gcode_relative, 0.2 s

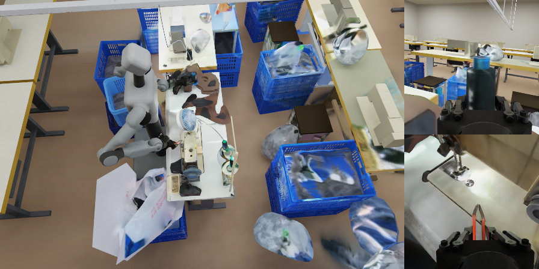R 189 -192 52, 43 39 -82, 68 -74 1, 25. L 370 356 179, 94 31 -14, 32 -94 8, 51. Camera 350 -1190 2148, 2 45 -89, 100 -7 -1

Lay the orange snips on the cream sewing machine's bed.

T1 G91 G1 X28.3 Y27.8 Z-14.4 A0.0 B0.1 C-1.3 S0.0
T2 G91 G1 X29.1 Y-50.8 Z5.5 A0.2 B-0.7 C-7.3 S10.4
